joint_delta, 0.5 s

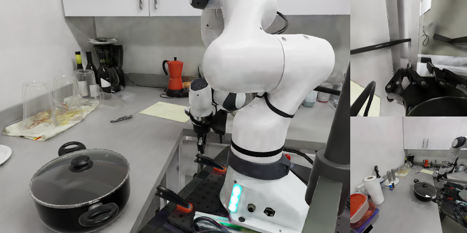R joints -45 45 -8 -120 -125 178 55, 316 -362 -62, 6 -29 -96, -33 90 -29, 54. Camera -123 498 491, 52 -76 -38, -82 -57 0

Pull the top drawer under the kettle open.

R467454569390425452577490
